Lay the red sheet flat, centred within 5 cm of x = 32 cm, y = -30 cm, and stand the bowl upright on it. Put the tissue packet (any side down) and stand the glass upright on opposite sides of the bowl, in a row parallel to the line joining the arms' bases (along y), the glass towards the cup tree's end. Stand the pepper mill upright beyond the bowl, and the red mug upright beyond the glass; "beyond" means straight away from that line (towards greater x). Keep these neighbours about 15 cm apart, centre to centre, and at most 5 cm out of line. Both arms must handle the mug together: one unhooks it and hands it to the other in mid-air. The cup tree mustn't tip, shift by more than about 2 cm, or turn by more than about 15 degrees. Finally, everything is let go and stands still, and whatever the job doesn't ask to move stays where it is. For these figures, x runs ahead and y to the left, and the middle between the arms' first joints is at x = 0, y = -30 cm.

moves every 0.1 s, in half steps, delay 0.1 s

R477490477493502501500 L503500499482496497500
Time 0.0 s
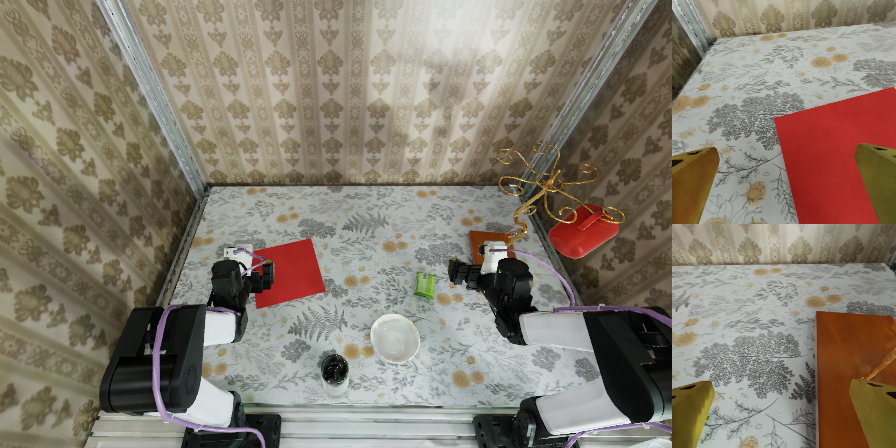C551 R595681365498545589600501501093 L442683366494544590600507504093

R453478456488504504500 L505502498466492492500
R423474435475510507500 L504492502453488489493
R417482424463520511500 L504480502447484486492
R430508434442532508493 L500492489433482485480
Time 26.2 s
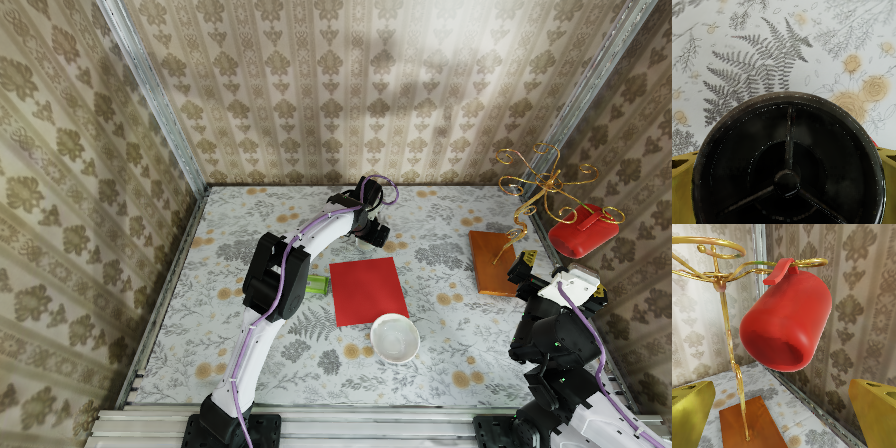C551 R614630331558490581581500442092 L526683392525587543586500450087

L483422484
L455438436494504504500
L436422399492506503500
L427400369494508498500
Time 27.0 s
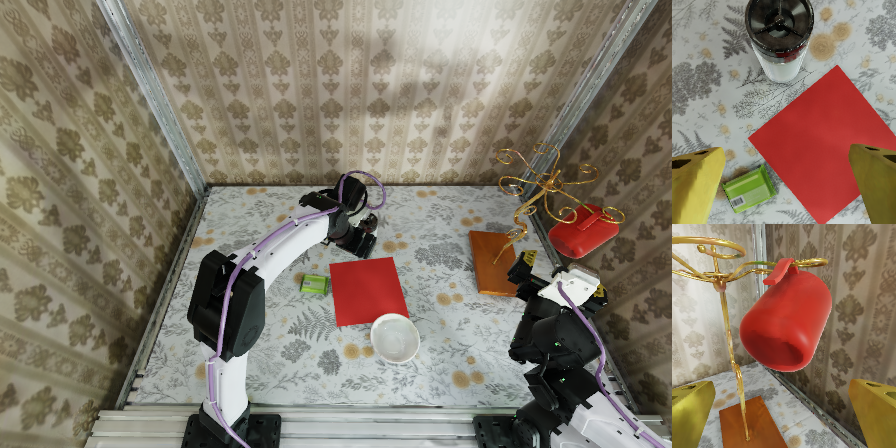C551 R614630331558490581581500442092 L511665365526590536585496448081

L516510338462526493484
L548528334455530494484
L562534331450530494484
L546524348458522496484
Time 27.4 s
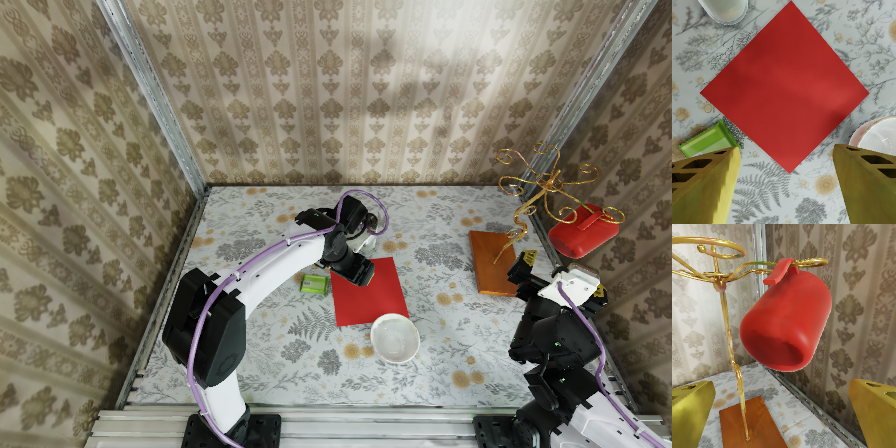C551 R614630331558490581581500442092 L517670342531594514577484439056

L528518366467514497486
L511528407477506499492
L511528444486502496500
L510508472494500493500
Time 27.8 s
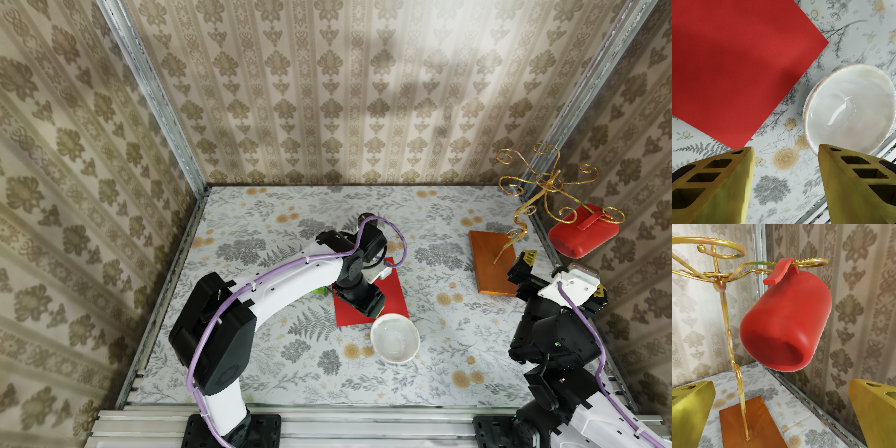C551 R614630331558490581581500442092 L521678326529596498574476437042

L510494487499500491500
L508486490501502492500
L505486489500504494500
L504488486500504496500
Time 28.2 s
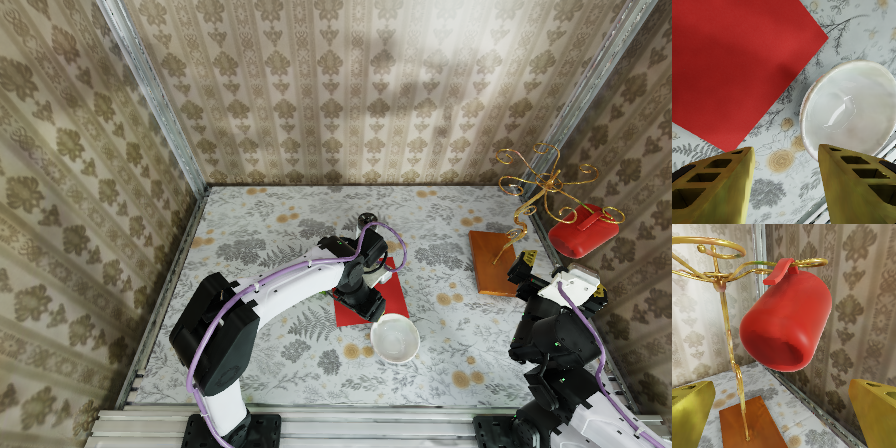C551 R614630331558490581581500442092 L522679326531595499575475438042

L502488486500504496500
L501486487500504496500
L501486492
L502486496
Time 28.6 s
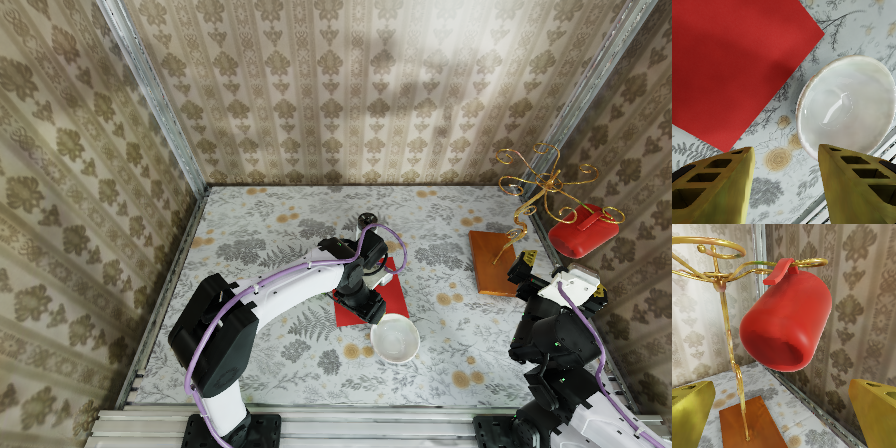C551 R614630331558490581581500442092 L522678325532595498574474438042

L501494498
hold
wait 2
R509498510509498493500 L507520488
R520498519518496488500 L517538479
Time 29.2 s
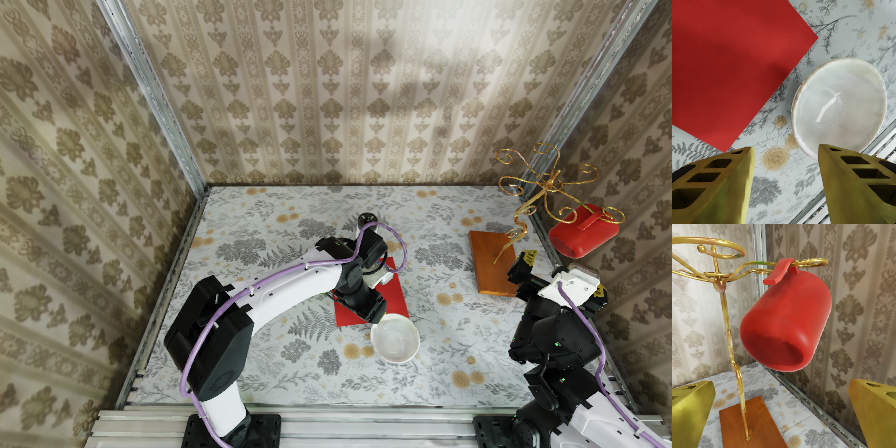C551 R615630331558490581581500441092 L523677324533594498573473437042

R528496538517494485500 L524560480
R523498553512488488500 L529568493
R514486556510484491500 L529568508503494499500
R508480553510482496500 L528574516502492501500
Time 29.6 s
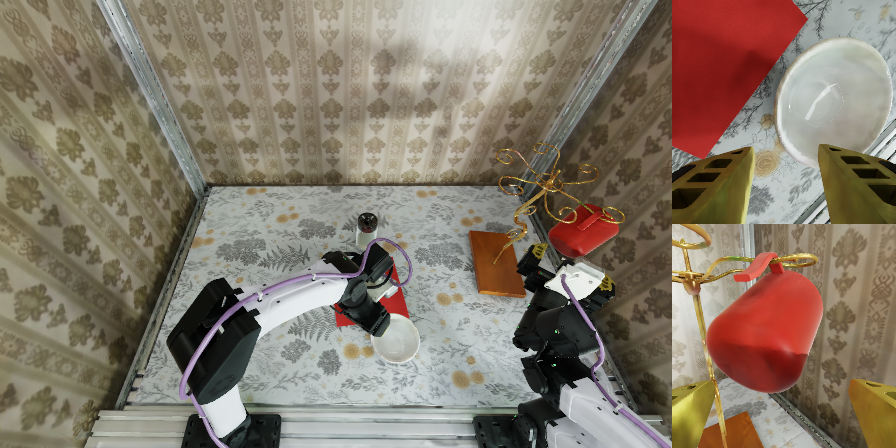C551 R623632337561485578578495438092 L527685320534594497571472435042

R499470543515482500500 L522568514501494503500
R497468533515484500500 L514560513501494503500
R492472518516486503500 L508544512501494503500
R493476512514490502500 L504534512500494504500
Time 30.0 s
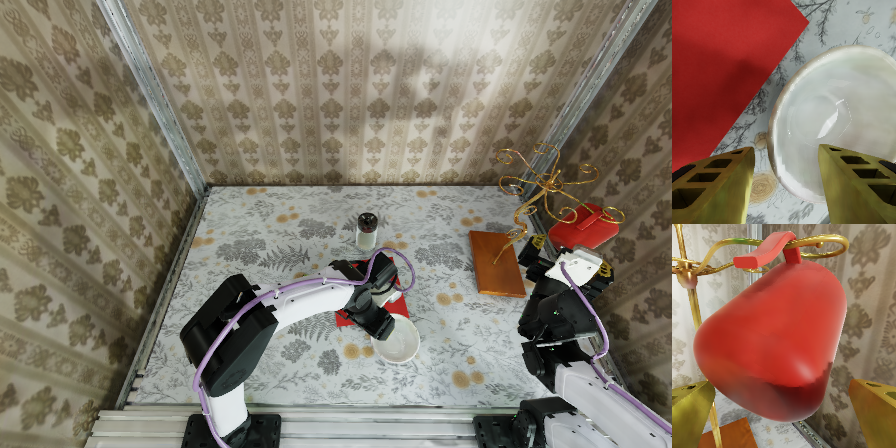C551 R624630342558484580580495440092 L529690320535594498571472435042

R492480508512492503500 L502532512500494506500
R493484506510492502500 L499532508500494506500
R494486504510492502500 L499532508500494506500
R494488504508494501500 L499530508500496506500
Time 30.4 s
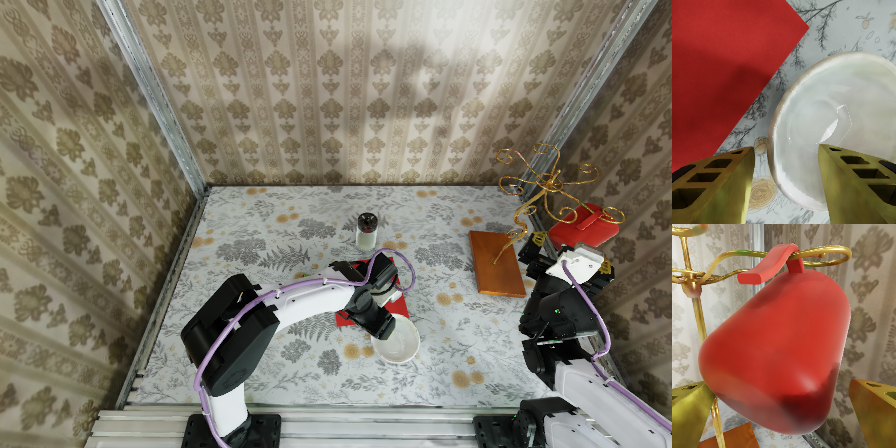C551 R624629342557483580581496442092 L529690321536593498571471436042

R494490504508494501492 L495528507499496508492
R497494503504496500492 L496518505500496506492
R498498504502498501484 L498506506501498503484
R502498501502500501484 L498500506502498501484
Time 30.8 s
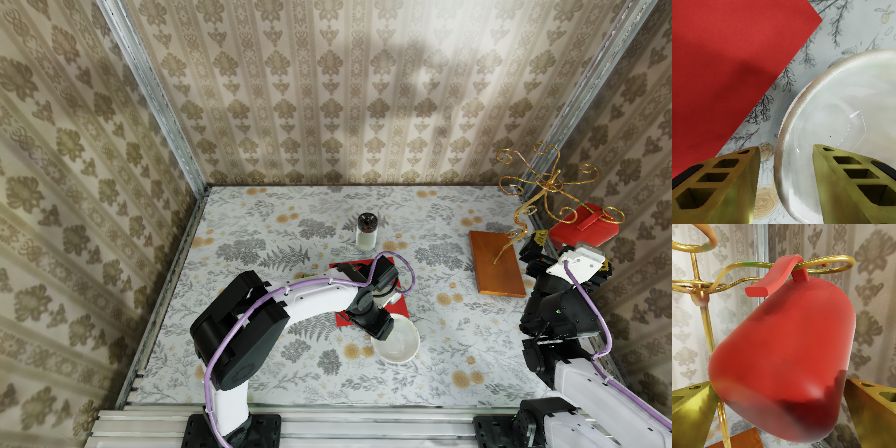C551 R623628343555481581583498444082 L529694321533594497573473437029

R503500499502502501484 L498500504502500501484
R503500499500502500492 L499500502502500501486
R503500499500502500492 L499500502500500500489
R503500497500502500492 L498500499500500500492
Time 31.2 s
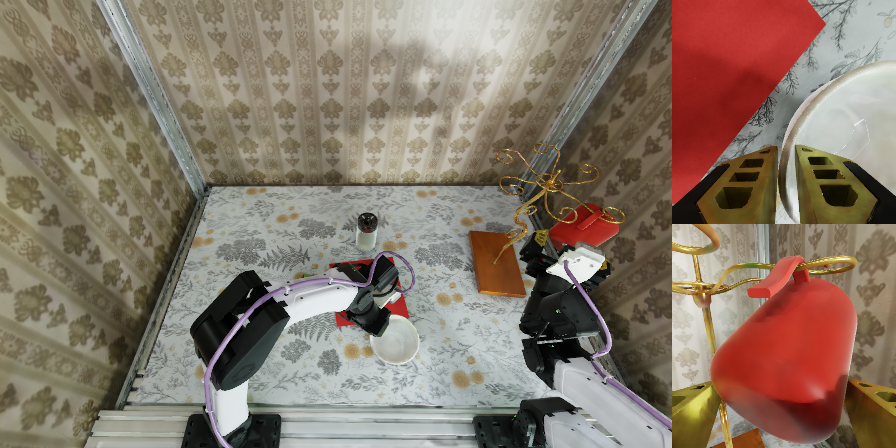C551 R623628343555480581583499444082 L529694321533594499573473437009

L498500499499502502493
L498500499499502502495
L498500499499502502495
R496496498497496501490 L498472499
R490494502494490504490 L498442499
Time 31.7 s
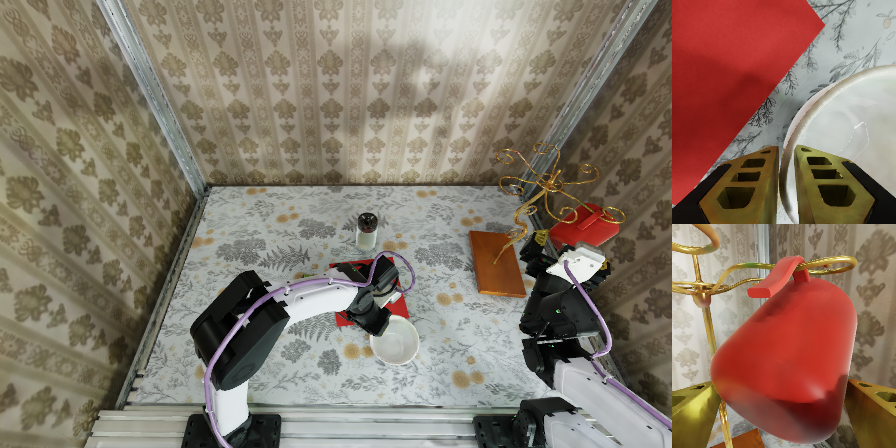C551 R623628343555481581583499444082 L529694321533594499573473437008

R486492503491484507490 L497430507
R484488508491480507490 L494428515
R482488512488478508490 L482428553502500494493
R480492516487476510490 L470428587503498493493
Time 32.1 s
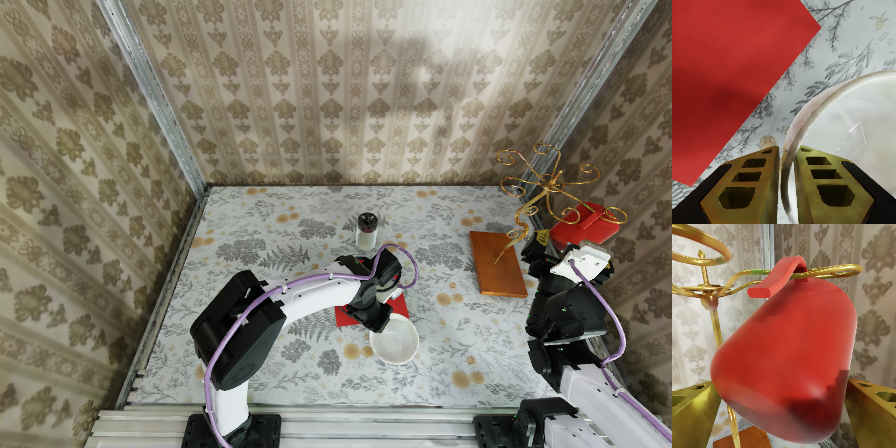C551 R622627343550486585586499449082 L528687325530595498574475438008

R480490517487476510490 L458438626503480493493
R480488517486476512490 L456456636500468494493
R484488517484480513490 L459490624495460496493
R489490517483484515490 L463508619495456496493
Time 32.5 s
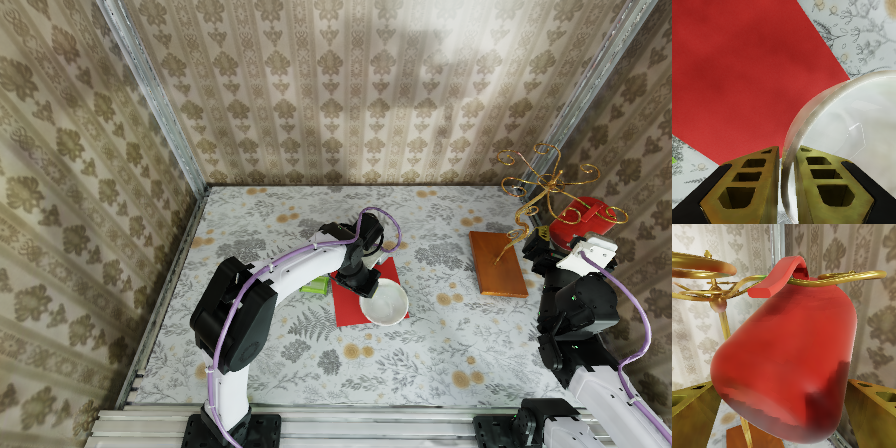C551 R622625346545493589589501455082 L521682345531595506582476449008

R496496516483488515490 L469516600495462496493
R505500515486490513490 L476512588498468495493
R511506515486492512490 L491506557500480494493
R511508520490492509490 L502502536504488491493
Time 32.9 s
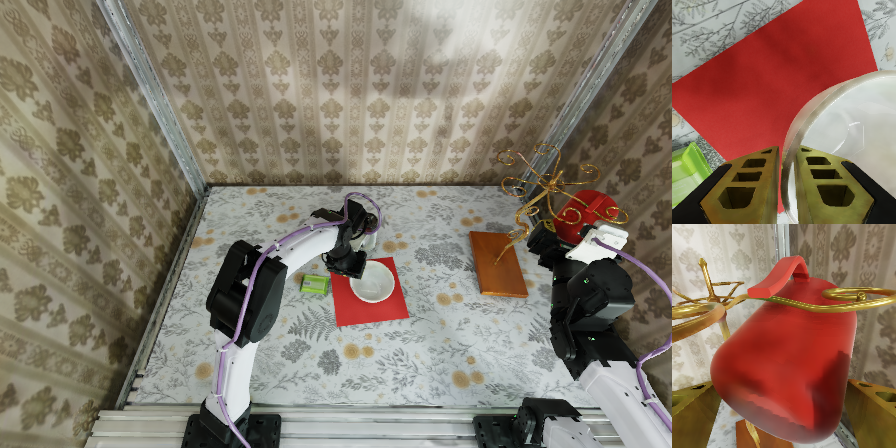C551 R624623347543501590590505457082 L515689357528596507591476465008

R507510520491492507490 L510502524506494492493
R506510522491492505490 L510506522506496490493
R506506522494492504490 L508516516504496491493
R509502521497492503490 L504524510502496494493
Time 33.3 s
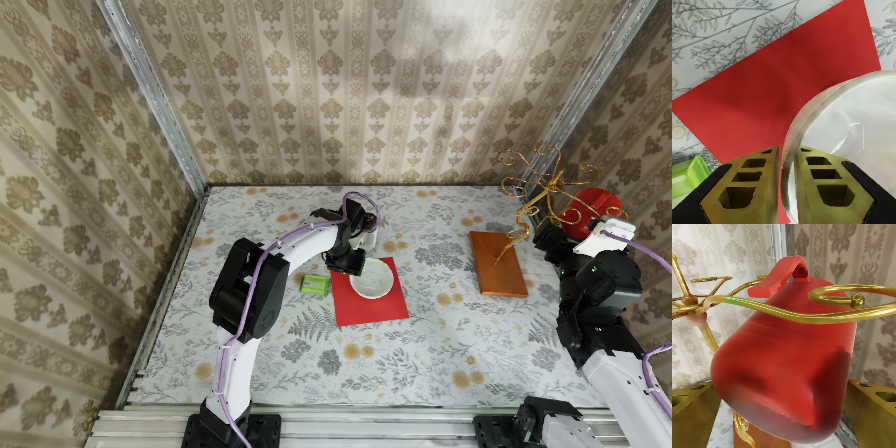C551 R627624350543505590590506457082 L516691359529595509591476466008

R504506517497492503490 L504526510500498494493
R497506512498492504490 L504526510502498494493
R489512506499492502490 L504524510502498494493
R488520502501494503490 L504522510502498494493
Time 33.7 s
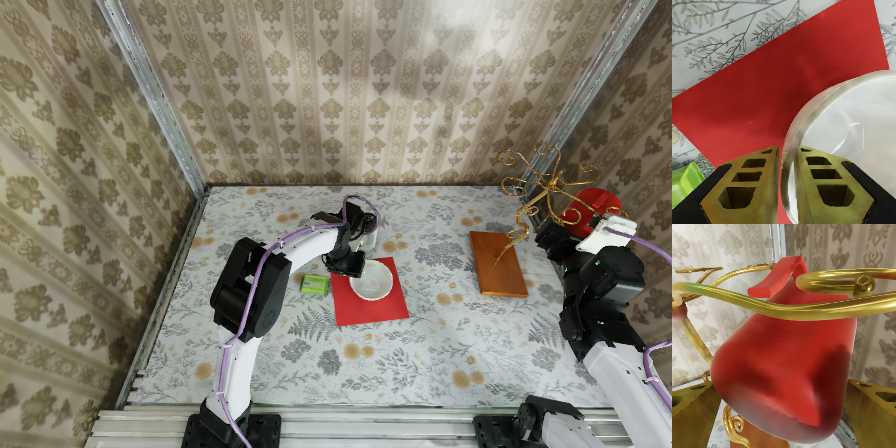C551 R629626351541508591591506458082 L516692359530595509591475466008

R488530497 L502520510502498496529
R488544493 L502516510502498496529
R490554483 L497484507502498496521
R492552473 L492446503
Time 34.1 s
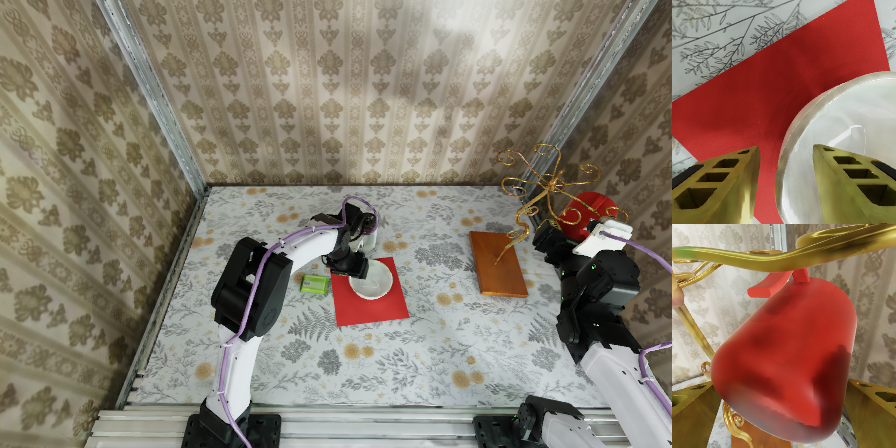C551 R629633350541510591591506458082 L517694360531595509590474466036

R491544449503488493490 L498420499499496493500
R492536432504480484490 L506392500499494487500
R481528422502464468490 L527358492497490471500
R466524427500450454490 L545330482493484456500
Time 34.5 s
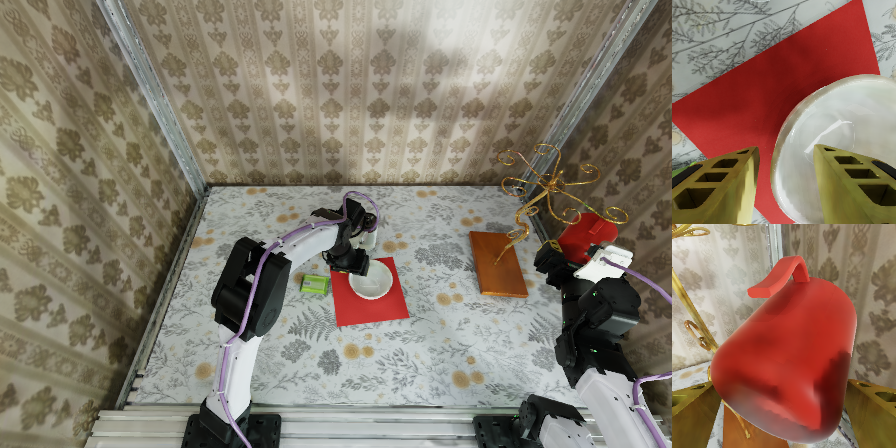C551 R632635338538501592592501461082 L518685360533594509590471469036

R434528444494436443490 L557306474486482440509
R405536462489426439490 L563296468481480431509
R367534492488418436490 L562298465479480432510
R347534507490418437490 L557302461475482435506
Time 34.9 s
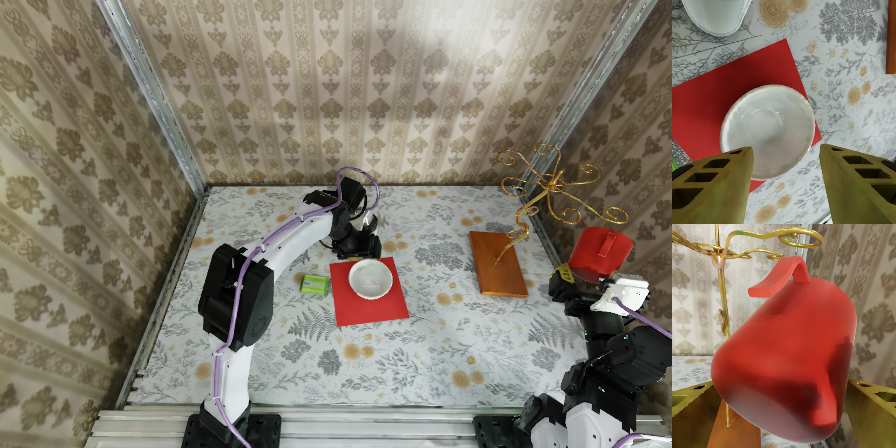C551 R626633330518492598595476481082 L526664358553584508584449478047

R331538531496422438490 L566308461478484443500
R329542545500428437490 L577312456480488450500
R342548566507438436490 L588332455484492461500
R365550578516450437490 L600354449486498466500
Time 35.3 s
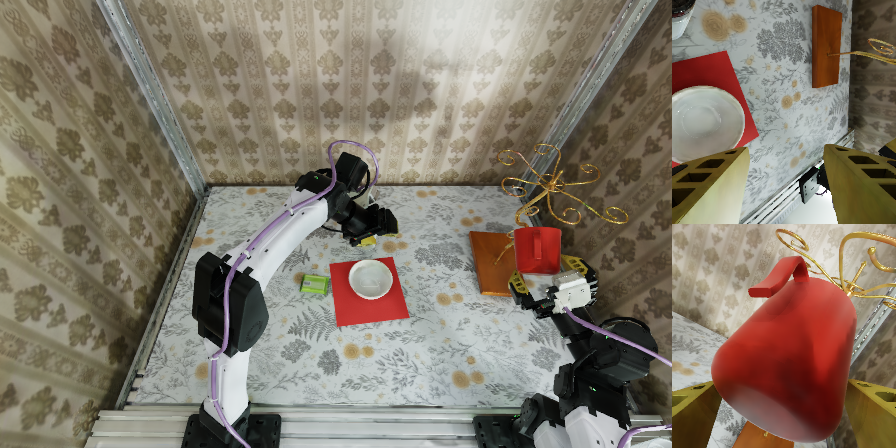C551 R597637337471495596584450523082 L537640358569571510572431489050

R385546588528458438490 L585420458485500479500
R394528588541460439490 L564486472481500488500
R408496579551462446490 L533518488482500497500
R416462571561462452490 L518512494488500497500
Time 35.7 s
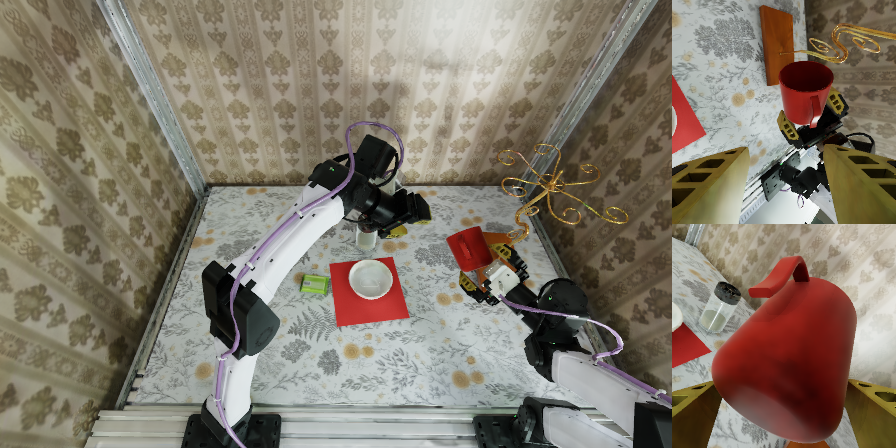C551 R579655353448509585560434544081 L549632352574566507567426492050

R442446541553472466490 L508494497494500493500
R460462512537480479490 L504484495497502492500
R476476490522488488490 L504484495499502493500
R480488490512490492490 L504484495499502493500
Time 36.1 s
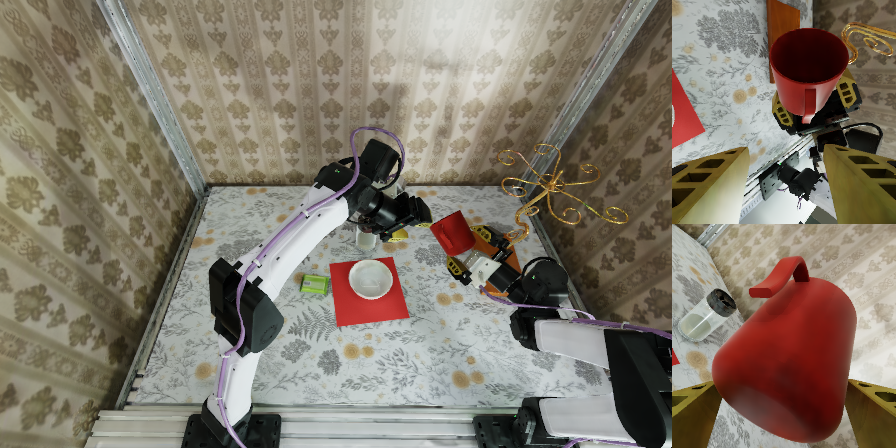C551 R574648359441499581548419534081 L549633353574567507567426495050

R482496492507492494490 L504484495499504493500
R482500492504492495490 L503484497500504494500
R485500494503494497490 L503486497502502494500
R491502496 L504488500
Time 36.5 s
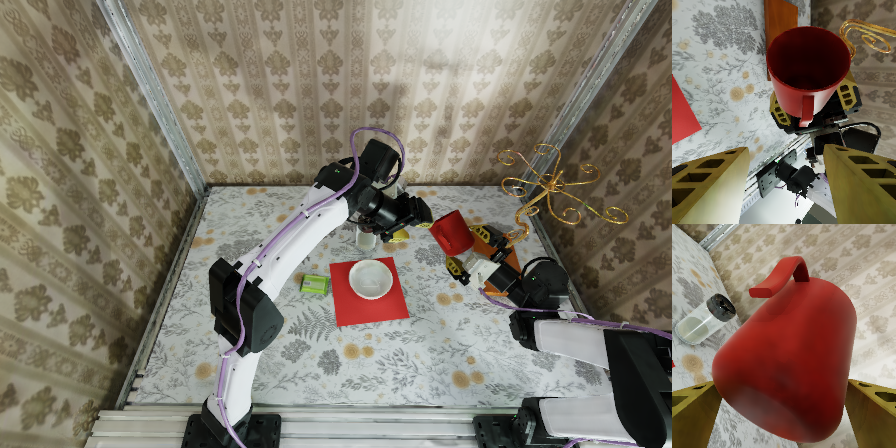C551 R572647358438497579545417532081 L549633352575566505566425495050

R496504498 L503488499
R498506499 L500490500
R500506500 L500492500
R500506500 L498492499
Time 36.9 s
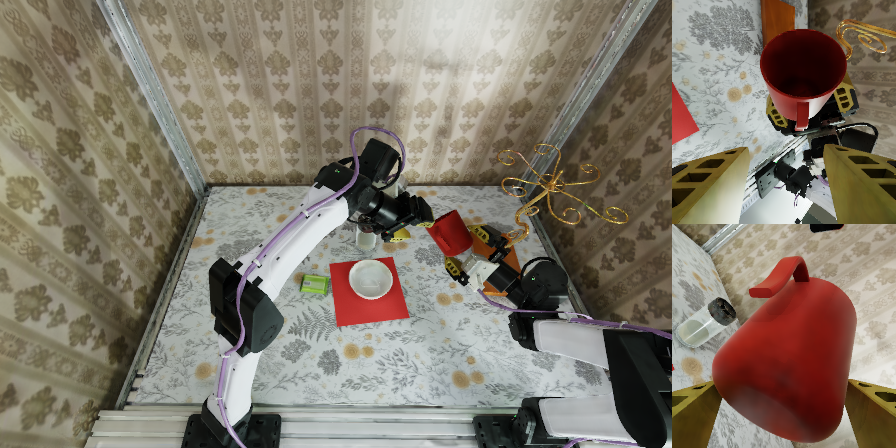C551 R572647358438497578544416532081 L550632352576565505565424495050

R500506500 L498494499
R500506500 L498494499
L496494498
L496494498
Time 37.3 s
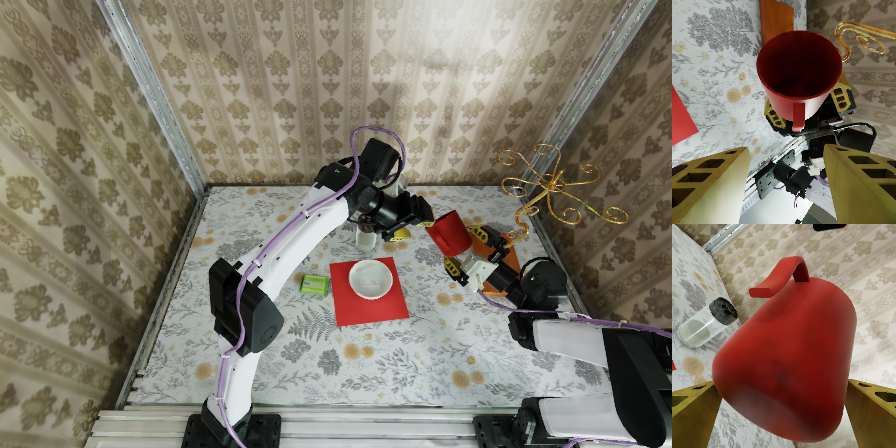C551 R572648358438498578544416533081 L550632352576565506565424494050

L498496499
L499496497
L499496497
L496496498
L498496499
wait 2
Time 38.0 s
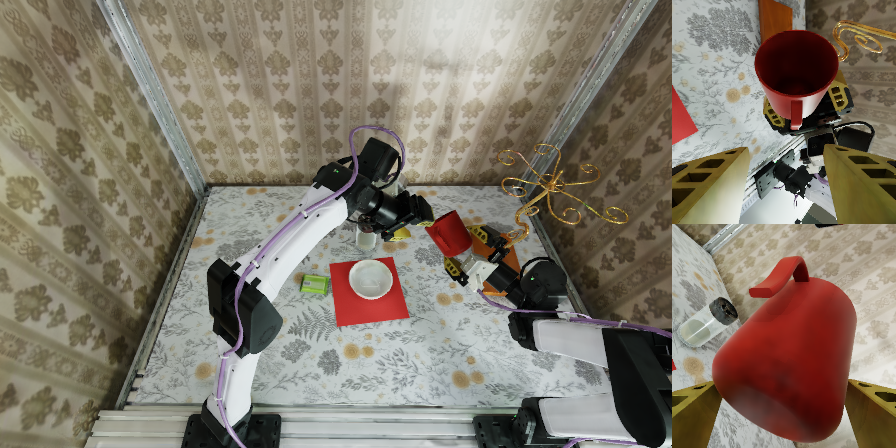C551 R572648358438498578544416533081 L550631352576565506565424494050

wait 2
L518508494
L536514487501500498500
L550526489
L554534495
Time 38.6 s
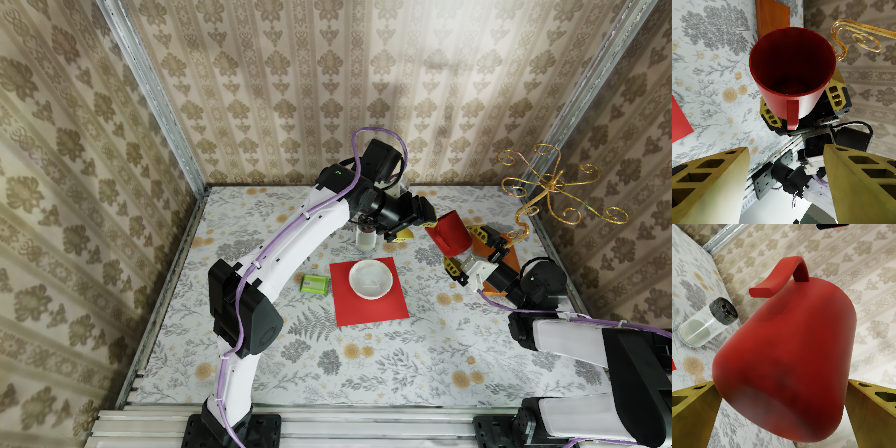C551 R572648358438498578544416533081 L553633350577564504564423494050

L551536508
L549550518503494503500
L543560522500494504500
L539570521499494508500
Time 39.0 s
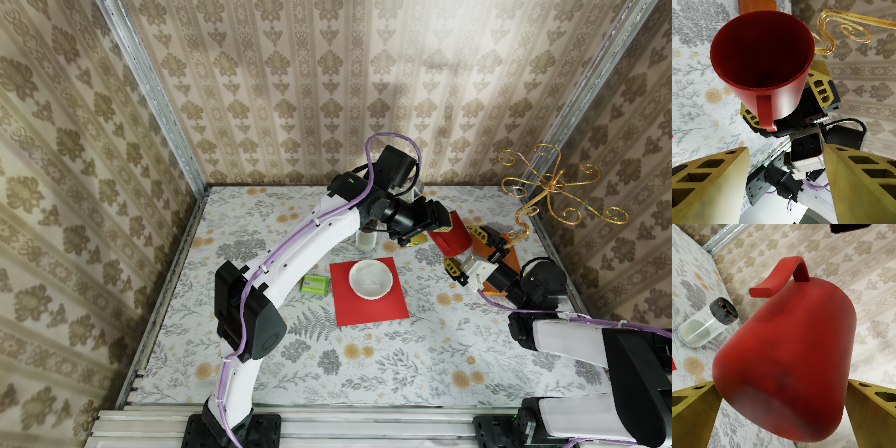C551 R572648358438498578544416533081 L559631348580560506561421491050

L528572521496494509500
L521566522495496511500
L516558520496496509500
L514554519496496509500
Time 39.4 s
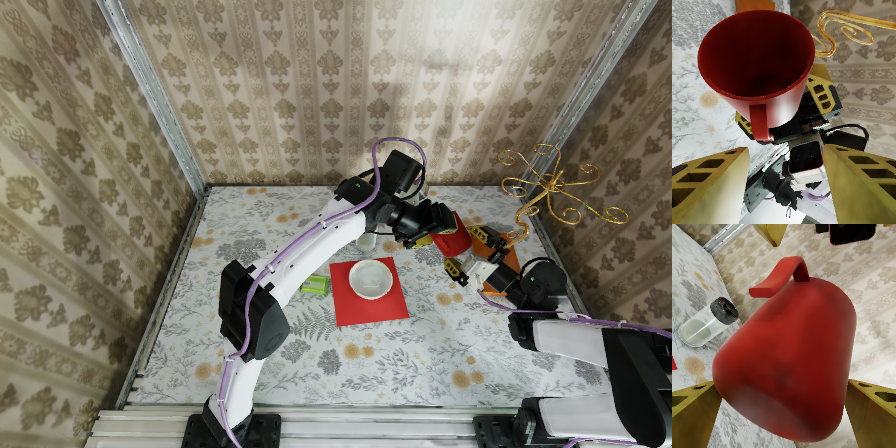C551 R572648358438498578544416533081 L561633349579561506561421492050

L512550518496496509500
L513550516496496509500
L512544514497498507492
L510526508500498504492
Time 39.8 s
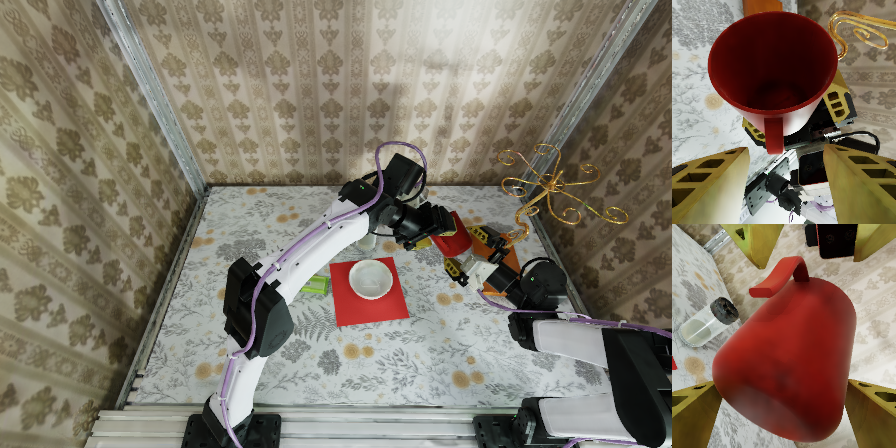C551 R572648358438498578544416533081 L562639350577564506564423494047

L506502502502500501484
L502492501503500499484
L500490500503500499484
L500492500501500498484
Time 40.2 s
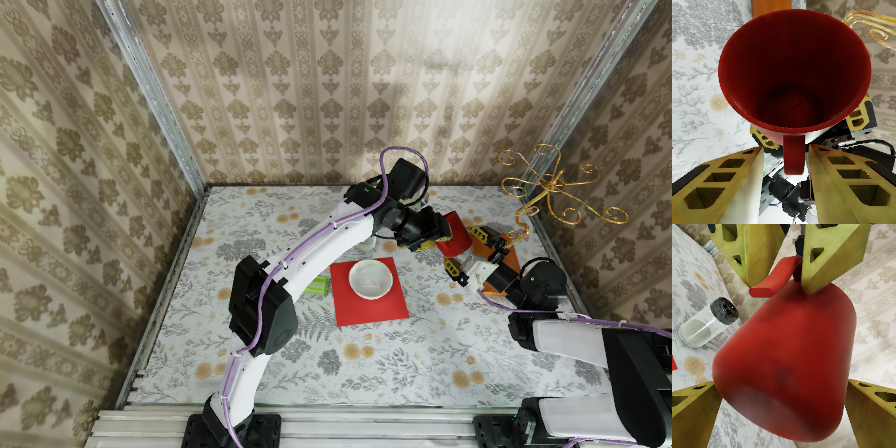C551 R572648358438498578544417533081 L563641351576564507565424495024

L500492500501500498485
L500492500501500498488
L497496501500500500491
L497496501500502500492
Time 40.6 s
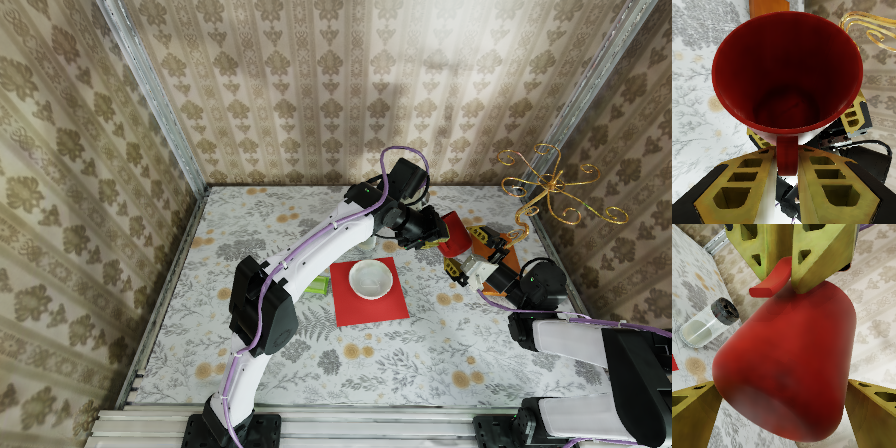C551 R572648358438498578545417533081 L563640351577564507564423495011

L497498501502502501495
hold
hold
hold
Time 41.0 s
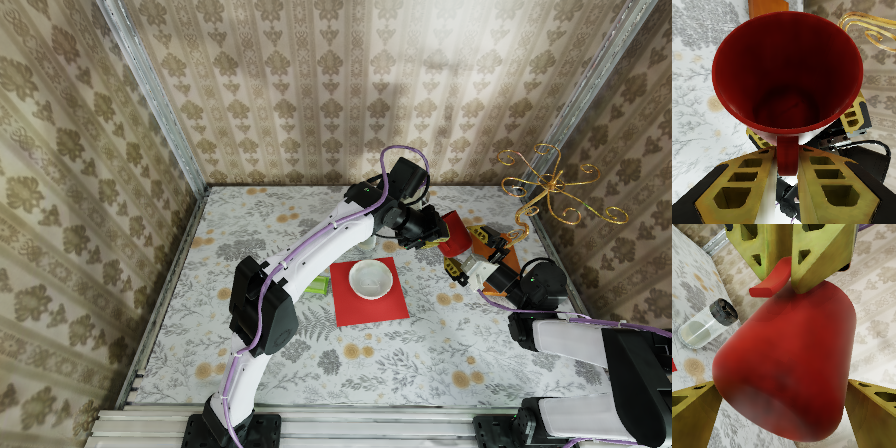C551 R572648358438497578545417533081 L563640351577564507564423495011

R502502501498500499514
R502502501498500499512
R524504473498500499509
R545504445 L499504497
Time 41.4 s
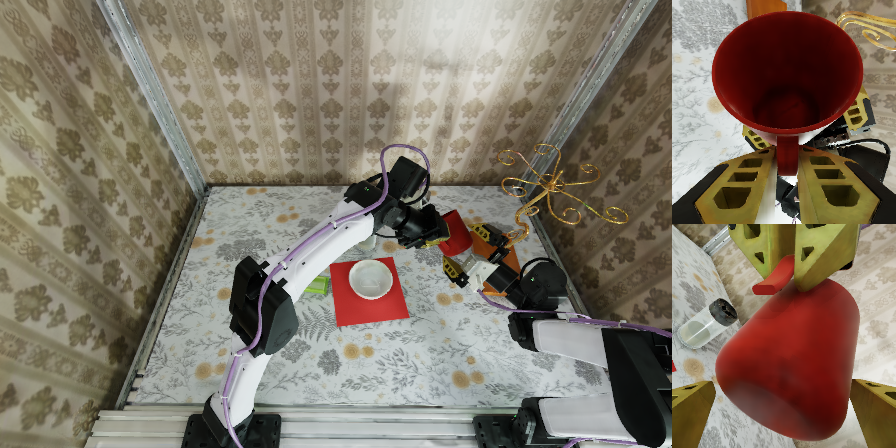C551 R573648356438498578545417533092 L563639351577564507564423492011

R562508430494508500500 L499506497
R564504431492512499500 L499504497
R574516447480532502500 L494528526514502508490
R592536456464550504500 L489554552531506515490
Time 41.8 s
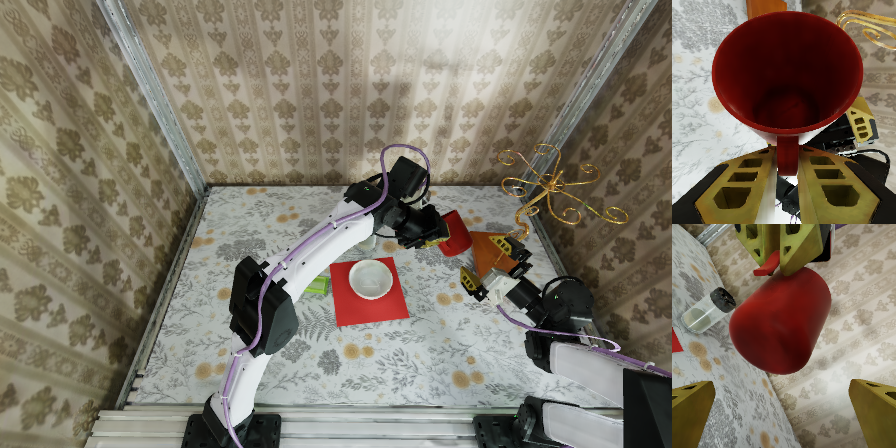C551 R585646346447498585548417527092 L563640351576564508565425490011

R613552458450568510500 L484590589554512527490
R634568461441582516500 L480614620572516535490
R651584455433588524500 L476628635586518538490
R659586447430592531500 L476628635591518541490
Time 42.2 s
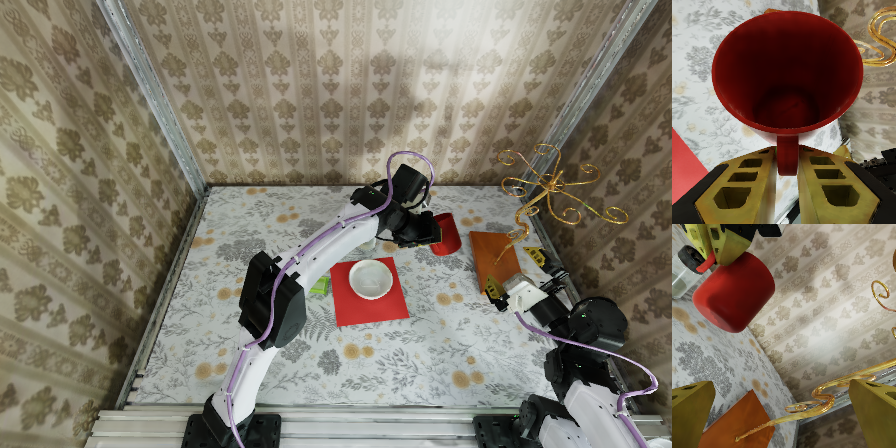C551 R603649339482512598560423521092 L561658364566572521574443463011

R661566433436594538500 L480630626594520544490
R654544417446592540500 L485630624596522545490
R646532396454592542500 L488622612587518541490
R636526383460590544500 L489608599579516535490
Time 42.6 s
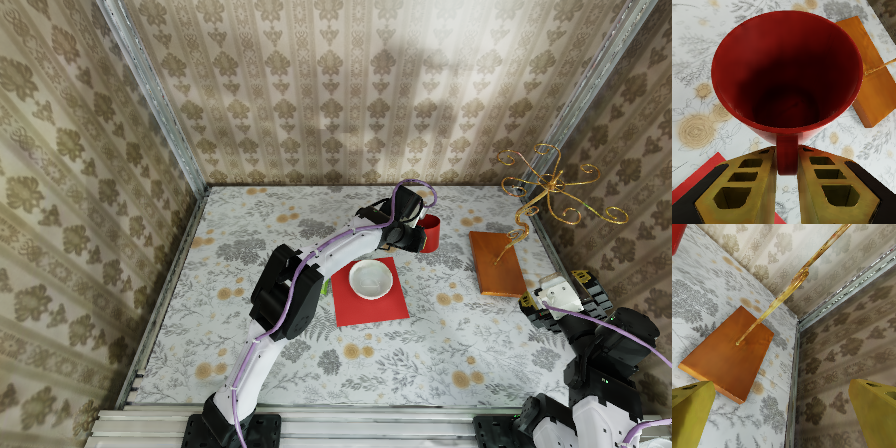C551 R627655330519535592577437507092 L558679376555574538576475440011

R616518369467588547500 L492580575558510522490
R600512360473586549500 L496556557543504512490
R576512350478584553500 L496538540529500503490
R556514346483582556500 L494546526516496503490
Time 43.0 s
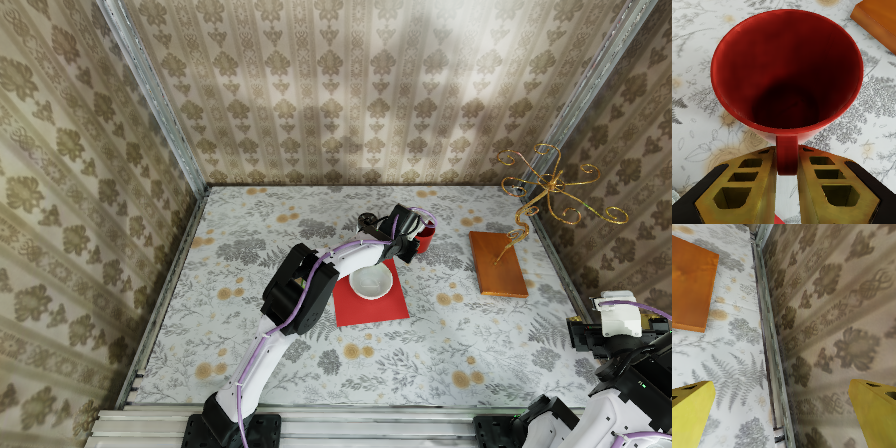C551 R648656308551554567584453474092 L559689384551569551573496431011

R526512344492580555500 L491542516508496501490
R505512348496576555500 L487538510503494503490
R479512354505572554500 L485538505500494504490
R462512363511570552500 L483538504500494504490
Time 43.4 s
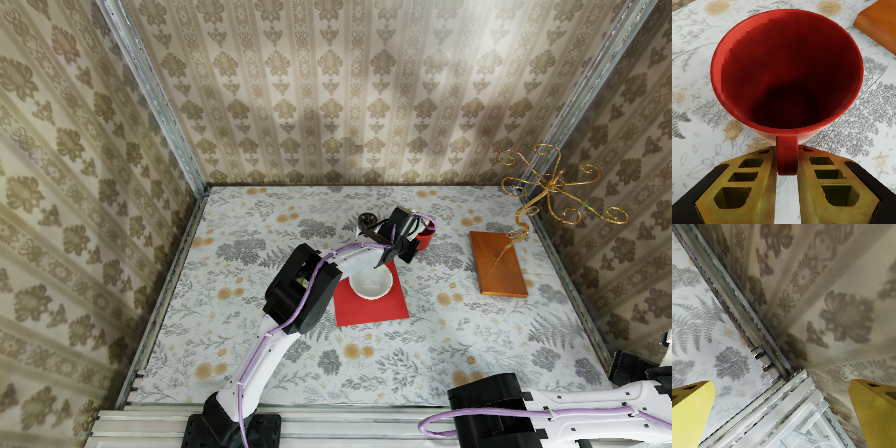C551 R655658279561571535570471435092 L559689385553566553572498431011

R443518372516568550500 L483532504498494504536
R431522384521566548500 L483524504498494504536
R434526414523556538500 L480488496498494506525
R443528439522544531500 L477448493498494504500
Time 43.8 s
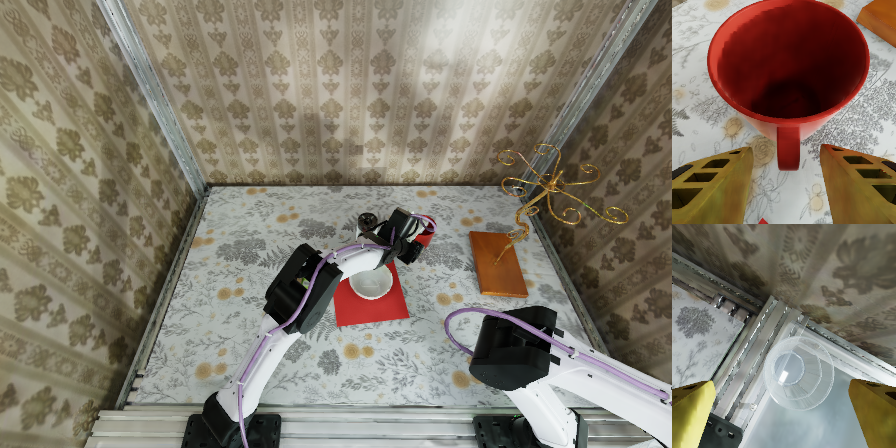C551 R647664252551585513536493407092 L559691385551567554573499431045

R473532482516522518500 L473422478498492504500
R496538505511508509500 L472390469502490501500
R503532514507502505500 L460358451506486496519
R502522512506502502500 L446344438507480494519
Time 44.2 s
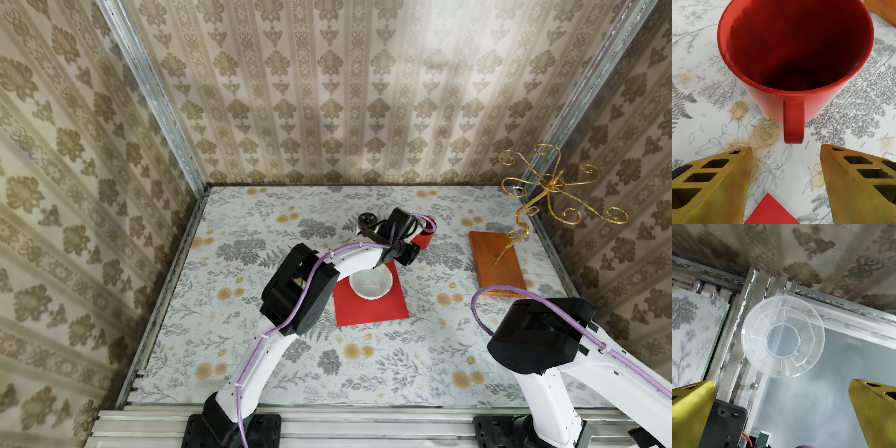C551 R646669251547587514531499405092 L554686382547570554574501433054

R501506503 L419360435505476493534
L397384441503474493525
R497504503504504502500 L362418477502474494517
R496504505505504504500 L341440507500476496505
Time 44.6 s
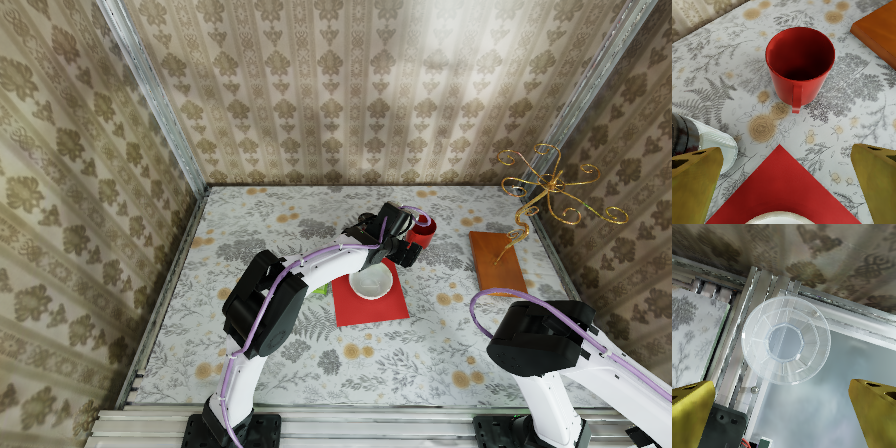C551 R646669251548587514531498405092 L542670372544568558579501438090

R494504504505504504500 L348452547502478496500
R496504505 L374454558502484494500
R496502505 L438460528502498494500
R497502503 L484464497500506494500
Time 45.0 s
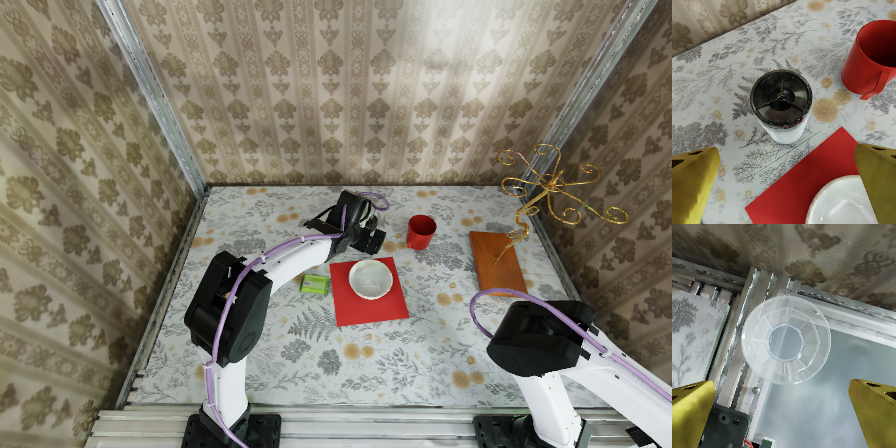C551 R646669251548587514529499404092 L518668383533569564588502452092

R497502503 L507462483501508492500
R497502503 L511460483503508493500
R497502503 L511460485503506493500
R497502503 L509460484503506493500
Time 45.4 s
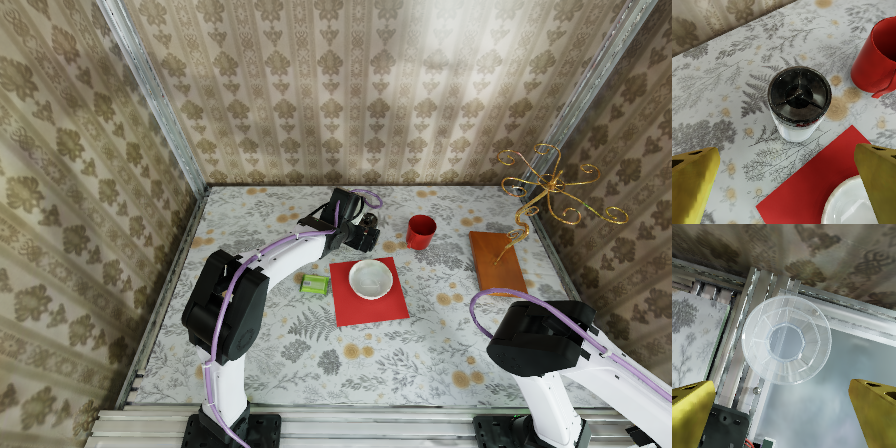C551 R646669251548587514529500404092 L518668383535569563587502450092

R497502503 L507462488503504493500
L506468490504504495500
L505484493
L503502497
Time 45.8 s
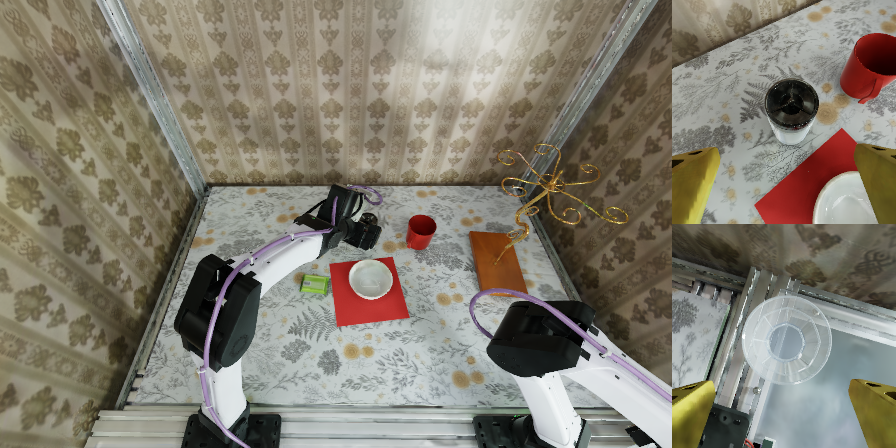C551 R646669251548587514529500404092 L519662381538567564586500448092

L501510498
L497510501
L499508502
L499508502
L499508502
L499508502
L499508502
L499508502
L499508502
R512520498 L499508502
R523540497 L499506502
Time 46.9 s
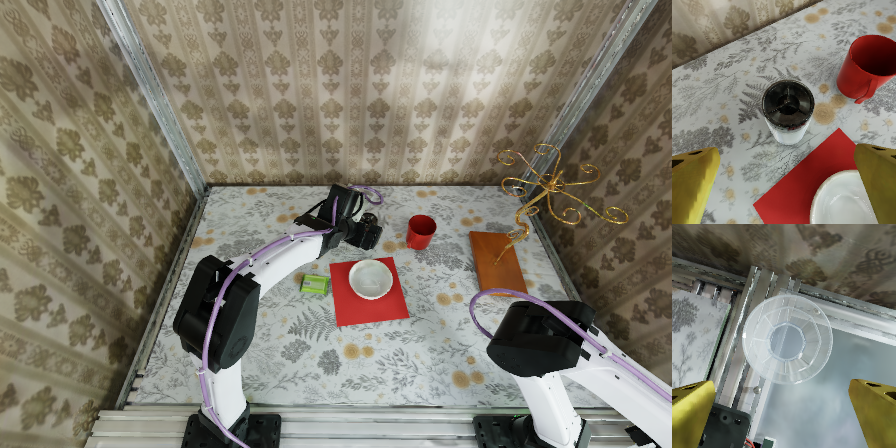C551 R646670251547587515529500404092 L519662381539567564585500448092

R536558498 L499508502
R550560490496502494500 L499506502
R556548486492504488500 L499506502
R547550492495506491500 L499506502
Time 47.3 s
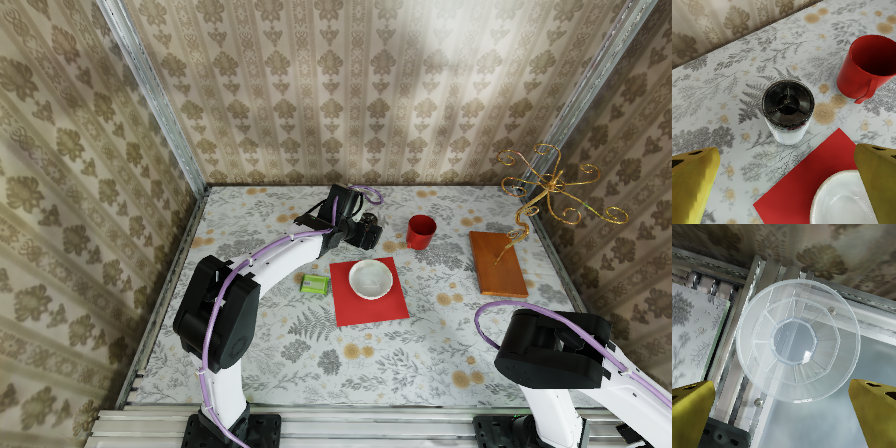C551 R649683254541589519532506405092 L519662381539567564585500448092

R547528485492506488500 L499506502
R546512483491506485500 L499506502
R538500481493506486500 L499506502
R529494482494504489500
